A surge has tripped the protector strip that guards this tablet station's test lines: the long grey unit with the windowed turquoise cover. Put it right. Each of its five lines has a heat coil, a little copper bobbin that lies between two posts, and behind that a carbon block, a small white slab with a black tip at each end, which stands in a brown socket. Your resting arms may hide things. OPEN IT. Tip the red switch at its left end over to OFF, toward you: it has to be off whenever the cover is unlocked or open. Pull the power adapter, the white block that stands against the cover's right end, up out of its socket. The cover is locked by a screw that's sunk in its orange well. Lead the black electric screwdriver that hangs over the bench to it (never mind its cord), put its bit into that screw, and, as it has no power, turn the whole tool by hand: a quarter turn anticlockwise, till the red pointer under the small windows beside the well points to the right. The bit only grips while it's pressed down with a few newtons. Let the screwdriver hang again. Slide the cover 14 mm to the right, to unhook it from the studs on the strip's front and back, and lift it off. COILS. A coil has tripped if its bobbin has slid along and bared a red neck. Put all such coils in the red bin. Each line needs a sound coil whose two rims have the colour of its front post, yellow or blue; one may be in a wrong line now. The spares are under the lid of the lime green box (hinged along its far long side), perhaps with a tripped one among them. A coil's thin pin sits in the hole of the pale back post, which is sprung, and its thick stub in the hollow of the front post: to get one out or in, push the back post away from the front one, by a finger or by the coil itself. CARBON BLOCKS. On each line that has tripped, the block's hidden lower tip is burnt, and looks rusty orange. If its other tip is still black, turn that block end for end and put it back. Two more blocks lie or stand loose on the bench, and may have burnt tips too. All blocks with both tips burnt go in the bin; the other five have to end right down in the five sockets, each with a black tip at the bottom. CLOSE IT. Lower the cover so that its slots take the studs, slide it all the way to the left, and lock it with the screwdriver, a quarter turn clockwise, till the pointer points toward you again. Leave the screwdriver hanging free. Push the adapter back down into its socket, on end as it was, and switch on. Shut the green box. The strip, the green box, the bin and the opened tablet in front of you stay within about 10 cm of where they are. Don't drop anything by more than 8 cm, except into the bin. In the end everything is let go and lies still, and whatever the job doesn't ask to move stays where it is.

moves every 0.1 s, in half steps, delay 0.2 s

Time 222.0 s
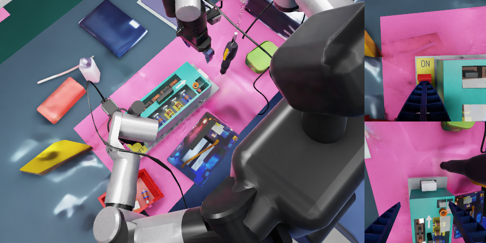C571 R513746397516599501566490426089e565657392 L448770336474593527574501567000e465692253

L500476494
L503452489
L494432475
L483424459
L470430441501500501540
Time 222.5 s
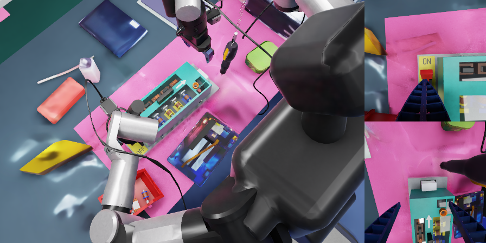C571 R513746397516599501566490426089e565657392 L448764334475593526574501567000e463689251

L466440434501500501540
L469456443500500500540
L476464455500500500540
L489482476500500500540
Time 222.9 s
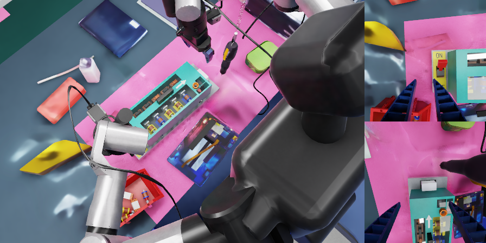C571 R513746397516599501566490426089e565657392 L443751324474593527574501567030e460680241

L497494492500500500540
L503500500501500499528
L503500500500500500514
hold
